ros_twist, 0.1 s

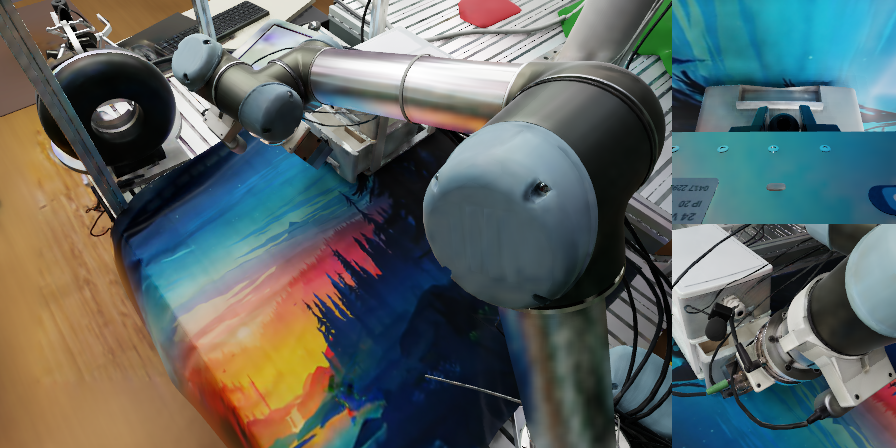R 673 6 66, 1 -57 -82, 100 3 0, 25. Camera 150 409 713, 43 -39 -81, -64 -77 3

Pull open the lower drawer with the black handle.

twist: {linear: {x: -0.002, y: 0.151, z: 0.002}, angular: {x: 0.00, y: 0.00, z: 0.00}}
gripper: {position: 0.010}
